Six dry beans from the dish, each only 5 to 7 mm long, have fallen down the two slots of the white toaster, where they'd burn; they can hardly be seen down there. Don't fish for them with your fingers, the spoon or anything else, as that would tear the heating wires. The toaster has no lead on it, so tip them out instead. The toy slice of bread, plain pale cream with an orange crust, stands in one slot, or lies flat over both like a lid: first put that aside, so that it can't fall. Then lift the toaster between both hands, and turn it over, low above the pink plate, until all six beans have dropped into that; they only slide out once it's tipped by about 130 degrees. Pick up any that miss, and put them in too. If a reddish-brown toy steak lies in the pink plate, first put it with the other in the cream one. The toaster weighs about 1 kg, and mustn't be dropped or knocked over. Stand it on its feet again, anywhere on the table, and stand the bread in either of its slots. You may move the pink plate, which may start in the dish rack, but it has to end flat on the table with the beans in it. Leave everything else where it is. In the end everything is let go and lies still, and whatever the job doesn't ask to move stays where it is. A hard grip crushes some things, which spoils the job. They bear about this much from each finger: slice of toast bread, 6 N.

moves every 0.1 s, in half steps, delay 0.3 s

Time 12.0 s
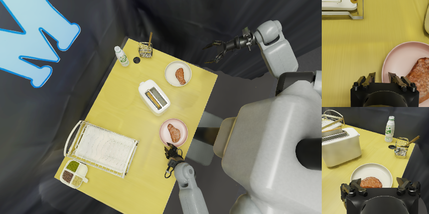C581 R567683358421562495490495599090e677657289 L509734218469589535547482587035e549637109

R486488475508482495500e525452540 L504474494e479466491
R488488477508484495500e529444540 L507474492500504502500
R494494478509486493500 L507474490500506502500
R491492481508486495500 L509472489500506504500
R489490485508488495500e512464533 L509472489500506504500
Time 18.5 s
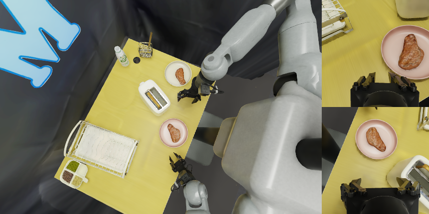C581 R537686284483595473402485510090e612589367 L518720204468586540579501561035e534600104

R494518474500494496500e449480490
R492518475500494498500e447474488
R496518478500494498500
R496518478500494498500
R495518480
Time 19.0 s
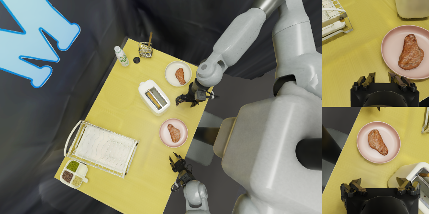C581 R535690278486595473401487507090e601588366 L518720204468586540579501561035e534600104

R496516478500496498500e449476484
R496518476500494498500e445470480
R493518480502492498500
R493518480502494496500
R496520476e447482476
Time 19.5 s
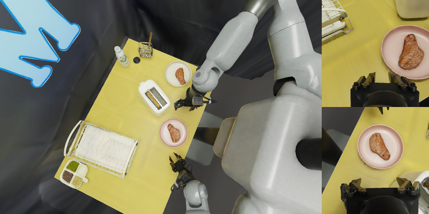C581 R534694273488595472401488503090e591585364 L518720204468586540579501561035e534600104

R494520474500496498500e446476472
R496520478500492498500
R493516483502494498500
R495518482500496498500e456480473
R496518476500496498500e450474467
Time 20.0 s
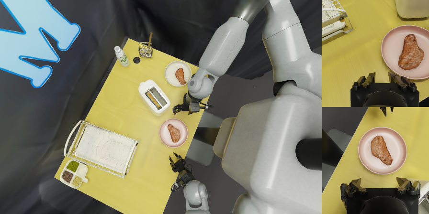C581 R533699267491595471400490499090e578580358 L518720204468586540579501561035e534600104

R495520482502494498500
R494518478502494498500
R494520478500496498500e452486465
R494518474500494498500e451480459
R495520482502494498500
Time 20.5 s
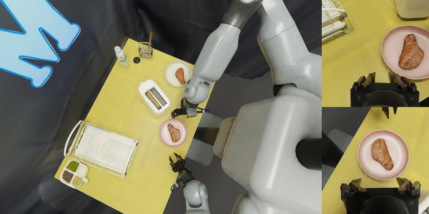C581 R531703262494596471400492495090e568578352 L518720204468586540579501561035e534600104

R493516481502496498500
R495518480500496498500e462488463
R494518476500494498500e459484457
R493520481502494498500
R494518478500494498500
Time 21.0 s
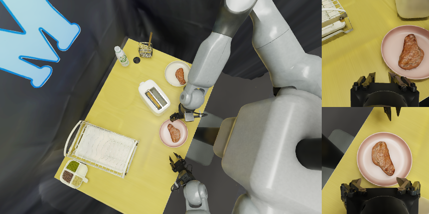C581 R530707256497596471401494491090e559577345 L518720204468586540579501561035e534600104

R496520474e466502466
R494518474500496498500e466502464
R495520480502494496500
R495518480500494496500
R496514478
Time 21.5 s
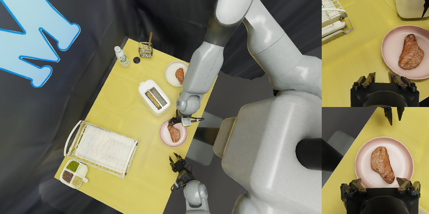C581 R529711250499596470401496488090e551576337 L518720204468586540579501561035e534600104

R497512480500496500500
R497512480
R495512482500496498500
R495510484
R495510486
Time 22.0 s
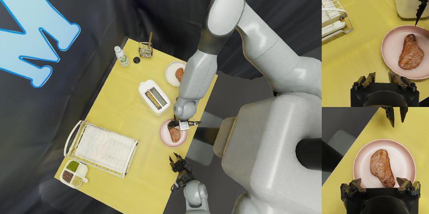C581 R528715246502596471401498484090e546578332 L518720204468586540579501561035e534600104

R499508486
R497508488500498500500
R497506488
R497506490498498498500e498520502
R499506490e498522504
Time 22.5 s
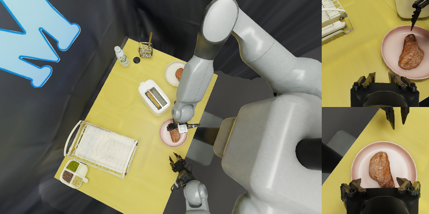C581 R527717243504596471402499482090e543581329 L518720204468586540579501561035e534600104

R497506492500498500500
R497506492
R497506490
R499506490500498498500
R499506490e498518500
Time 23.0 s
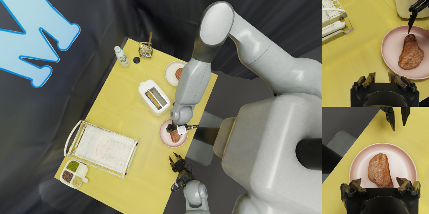C581 R527719241505596471402499481090e542584328 L518720204468586540579501561035e534600104

R497506488e498520502
R499506488
R498504494
hold
hold
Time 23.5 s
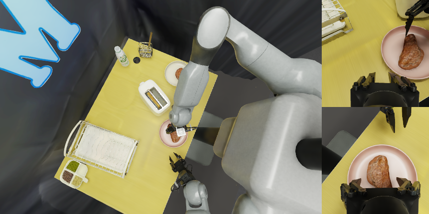C581 R526720239506596471402500479090e541586327 L518720204468586540579501561035e534600104

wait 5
R500512498
R500522496
R504526496
R506526496
R504524496e500530502
R504522498e502530504
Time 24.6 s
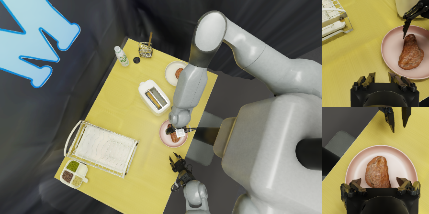C581 R526723238506596471402500479090e540589326 L518720204468586540579501561035e534600104

R504516496
R502514498
R500514498
R500514498
R502514500
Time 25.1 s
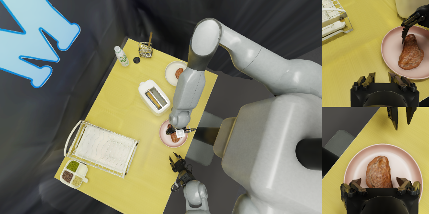C581 R527728237506596471402500479090e540594326 L518720204468586540579501561035e534600104

R502514500e504520506
R504512500e505522508
R504510498
R502510498
R500510500
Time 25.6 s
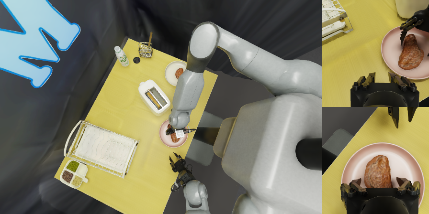C581 R526731236506596472402499479090e539598326 L518720204468586540579501561035e534600104

R500510500
R502512500
R502512498
R504512498
R502512498e504518504
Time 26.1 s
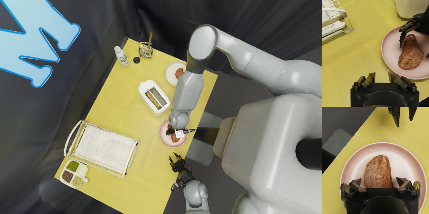C581 R526733236506596471402500480090e540600326 L518720204468586540579501561035e534600104

R504508500e506516506
hold
hold
hold
hold
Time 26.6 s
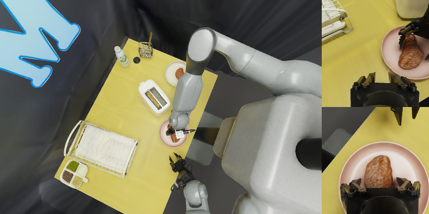C581 R527735235506596471402500479090e540603326 L518720204468586540579501561035e534600104

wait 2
R500500500500498500494
R500500500500498500494
R500500500500500500488
R498500502500500500488
R498500502500500500488
R498500502500500500488
R500500502500500500488
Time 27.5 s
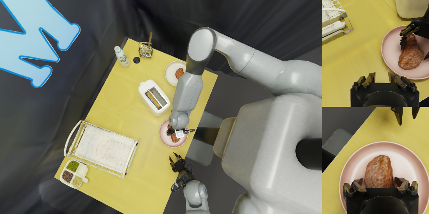C581 R527735235506596471402500479080e540603326 L518720204468586540579501561035e534600104

R500502500500500500488
R500502500500500500488
R500502500500500500494
R500502500500500500494
R500488500500500500494
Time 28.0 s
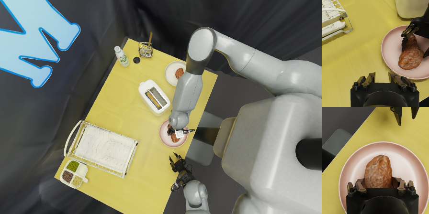C581 R527735235506596471402500479069e540603326 L518720204468586540579501561035e534600104

R500476500500500500504
R500456500
R498444498
R496440498
R496440498
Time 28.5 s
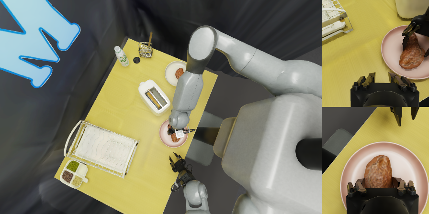C581 R527733236506596472402500479069e540601327 L518720204468586540579501561035e534600104

R498460496
R498482496
R500494498
R500496498
R500496498
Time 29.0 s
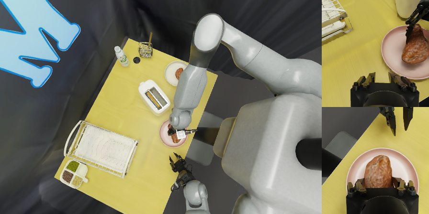C581 R527722236506596471402500479069e542594329 L518720204468586540579501561035e534600104

R500496498
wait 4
R505500510500502498500
R511500521498504496500
R514500529498506496500
R516502531498506498500
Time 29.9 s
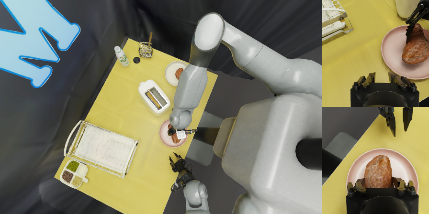C581 R527721236506595471402500479069e542594330 L518720204468586540579501561035e534600104

R512502527e511482513
R512502527498504498500e509478511
R512500531500504496500
R512502531500506496500
R514502531498506498500
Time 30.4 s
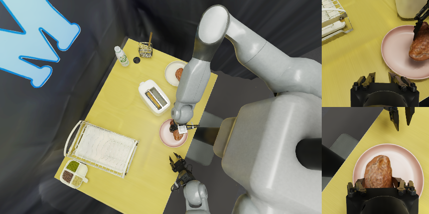C581 R530721241507595469402502483069e546592335 L518720204468586540579501561035e534600104

R516502529498506498500
R514500531498506498500e515480515
R512500529498504498500e513476511
R512502531500504498500
R512502529500504496500
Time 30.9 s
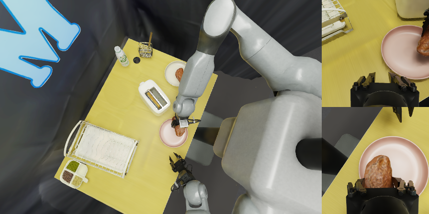C581 R534721248509594467401504487069e550589339 L518720204468586540579501561035e534600104

R514502529498504496500
R512500531498506498500
R516502533500506498500
R516500531498506498500e517484513
R514500529498506496500e517484513
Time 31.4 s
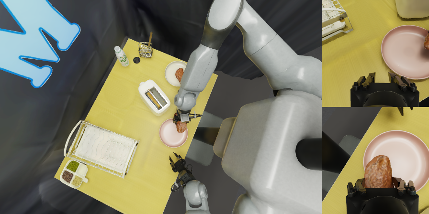C581 R536721254510593466401507491069e554586343 L518720204468586540579501561035e534600104

R512502533500506496500
R512502527
R514502529498504498500
R514500529498506498504
R512502533500506496504
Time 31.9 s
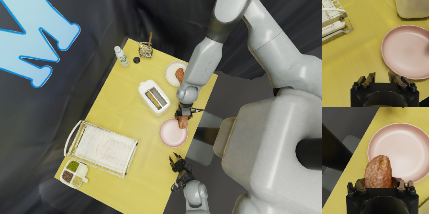C581 R540720261510593464401509495067e559584347 L518720204468586540579501561035e534600104

R514500531498504496500
R500500500500500500504
R500500500500500500500
R502498496498498500504
R506502504500500500504
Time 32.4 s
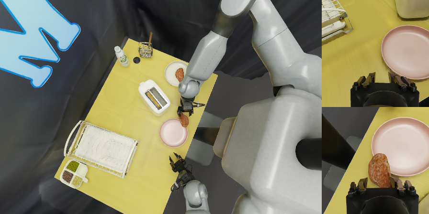C581 R543720266511592462401512498058e564582350 L518720204468586540579501561035e534600104

R502502502
R502502502500500500504
R500502502500500500504
hold
R500502504500500500504
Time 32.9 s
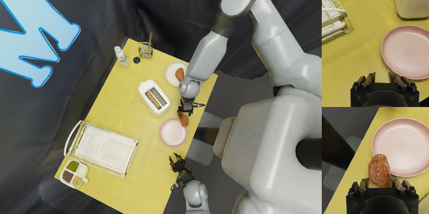C581 R543720266511592462401511498049e564582351 L518720204468586540579501561035e534600104

hold
R500502502500500500504
R500500500500500500504
hold
R500500500500500500504
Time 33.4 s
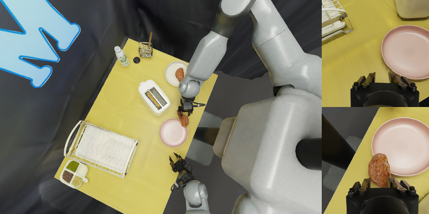C581 R543720266511592462401511498041e564582351 L518720204468586540579501561035e534600104

R500500500500500500504
hold
R500500500500500500504
hold
R500500500500500500504
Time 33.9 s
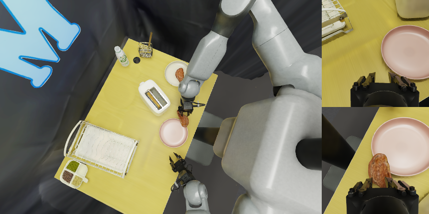C581 R543720266511592462401511498032e564582351 L518720204468586540579501561035e534600104

R500500500500500500504
hold
R500500500500500500504
R500500500500500500504
hold
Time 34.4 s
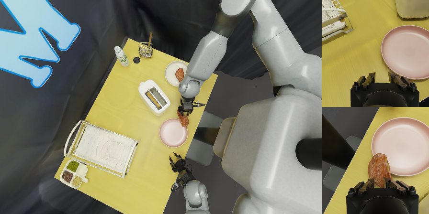C581 R543720266511592462401511498023e564582351 L518720204468586540579501561035e534600104

R500500500500500500504
hold
R500500500500500500504
R500500500500500500504
hold
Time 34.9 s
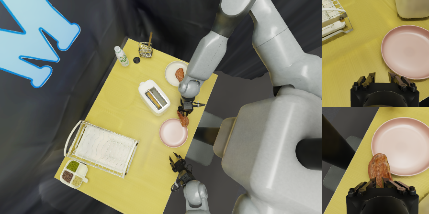C581 R543720266511592462401511498015e564582351 L518720204468586540579501561035e534600104

R500500500500500500504
R500500500500500500504
hold
R500500500500500500504
hold
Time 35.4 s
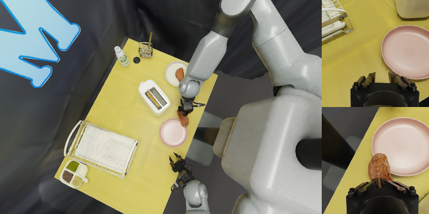C581 R543720266511592462401511498007e564582351 L518720204468586540579501561035e534600104

R500500500500500500504
R500500500500500500504
hold
R502502498499500508540
R502506498499500516540
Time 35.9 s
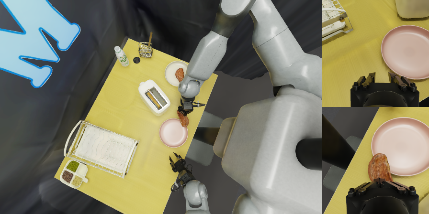C581 R543720266511592462401511498000e565583351 L518720204468586540579501561035e534600104

R512506497499502520540
R514506495499502522540
R519506493497502518540
R516506495497502520538
R514508495497502522523
R519506493497502518510
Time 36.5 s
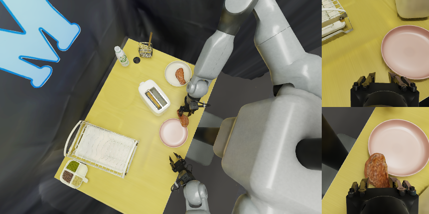C581 R542721266495592462400494498059e569584354 L518720204468586540579501561035e534600104

R518508495497502518500
R514508495497502522500
R518508495499502518500
R518508495499502518500
R515508493497502522500e527542514
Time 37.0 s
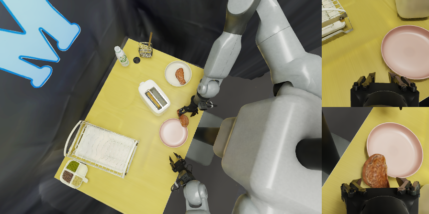C581 R543722265476588460403474500089e576589358 L518720204468586540579501561035e534600104

R518510495497502518500
R518508497497502508500
R510504497
R504500498
hold
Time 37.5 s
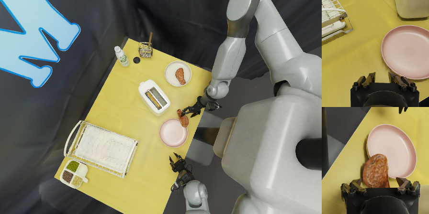C581 R544724265460582459410457501089e581597361 L518720204468586540579501561035e534600104

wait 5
R498506494
R495512490
R491516489
R491514491
R492512493
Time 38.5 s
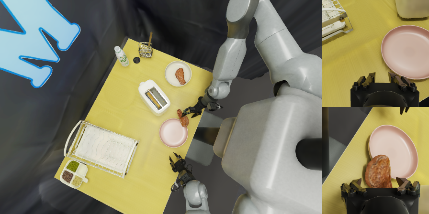C581 R546725264460582458410457502089e581599361 L518720204468586540579501561035e534600104

R492512493
R492512493
R492510495
R492508495
R492508497e481504491
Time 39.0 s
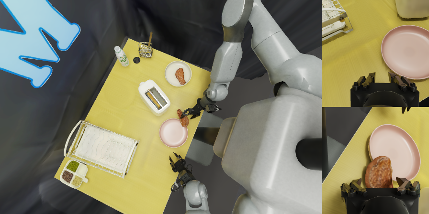C581 R544728262460582458410457502089e578602360 L518720204468586540579501561035e534600104

R492508495e479502489
R494510496
R494510498
R492510497
R490508495
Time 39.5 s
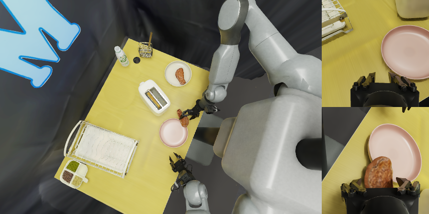C581 R543730260460582458410457502089e575604358 L518720204468586540579501561035e534600104

R490508493
R492508495
R494508498
R494504498e485500491
R494500498e486496493
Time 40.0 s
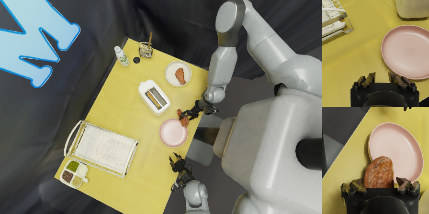C581 R542732260460582458410457502089e573606357 L518720204468586540579501561035e534600104

hold
hold
hold
hold
hold
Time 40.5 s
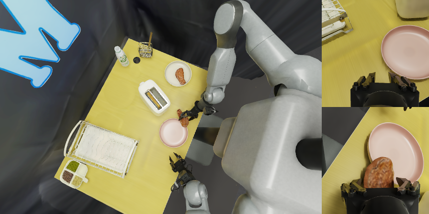C581 R542732259460582458410457502089e571606356 L518720204468586540579501561035e534600104

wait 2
R502502500500502500494
R502500500500502500494
R500500500500500500488
R500500500500500500488
R500498500500500500488
R500500500500500500488
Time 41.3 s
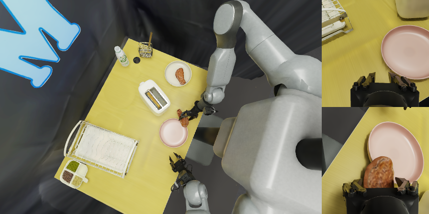C581 R542732259460582459410457502083e571606356 L518720204468586540579501561035e534600104

R500500500500500500488
R500500500500500500488
R500500500500500500494
R500500500500500500494
R502486502500500500494
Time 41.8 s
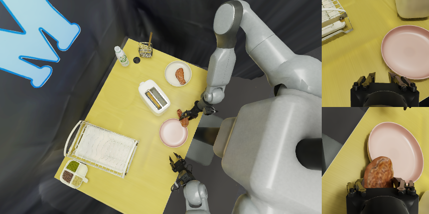C581 R542732259460582459410457502071e571606356 L518720204468586540579501561035e534600104

R504474504500500500504
R506458506
R505448508
R505442508
R505440508
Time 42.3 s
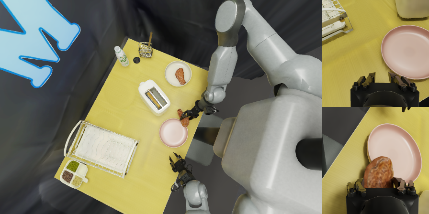C581 R542729260460582459410457502071e573603357 L518720204468586540579501561035e534600104

R502464506
R498486504
hold
hold
hold
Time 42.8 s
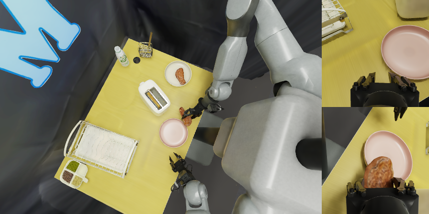C581 R544718261460582459410457502071e578594360 L518720204468586540579501561035e534600104

hold
R501498510500502496500
R504498522503504492500
R502498530503506492500
R500498528502506494500
R500498530502506494500
R502498530503506492500
R500498532505506492500
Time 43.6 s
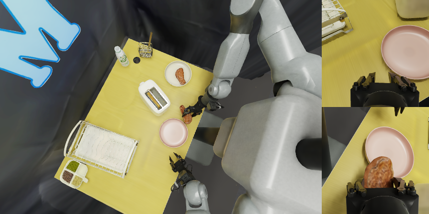C581 R545718265463584461408461504071e581590361 L518720204468586540579501561035e534600104

R500498532505506492500
R500498532503506492500
R500498532502506494500
R496498526504504496500e504478498
R498500526502504494500e500478496
